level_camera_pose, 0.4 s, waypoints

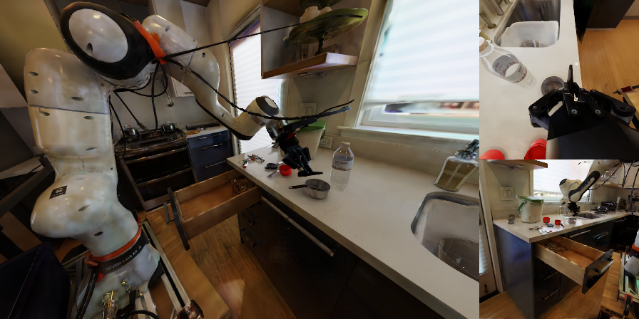R 230 267 434, 41 72 -56, -83 4 -56, 19. Camera 380, -4 41 91, 100 9 0
R558567359541572444417504444019

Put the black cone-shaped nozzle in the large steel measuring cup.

R572566358545568442421500438000
